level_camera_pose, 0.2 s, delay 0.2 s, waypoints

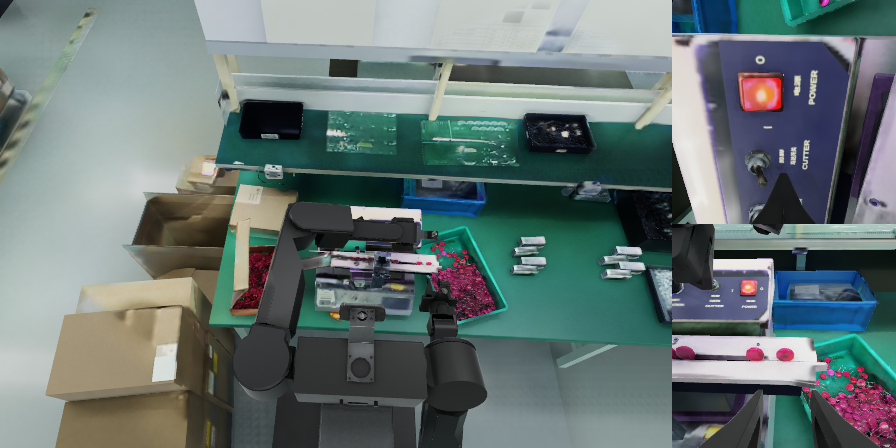R 311 1190 495, 3 29 96, 100 1 -4, 29. L 216 1187 659, 2 89 46, -3 46 -89, 0. Camera 1502, 1 86 51, 100 -1 0
R578798374503529596600501496029 L554797415502589546497546411000

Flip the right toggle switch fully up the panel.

R578798374503529596600501497029 L554796418502588547496547412000
